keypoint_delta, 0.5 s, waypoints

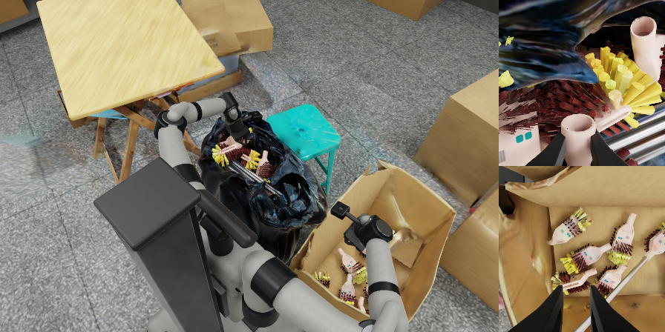R 310 1031 491, -20 96 18, 67 0 74, 18. L -23 1130 973, 29 96 -3, 45 -16 -88, 13. Camera 1695, 0 80 60, 100 0 0

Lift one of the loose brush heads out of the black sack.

R520443502476491513481492521 L519447487464507490495500472
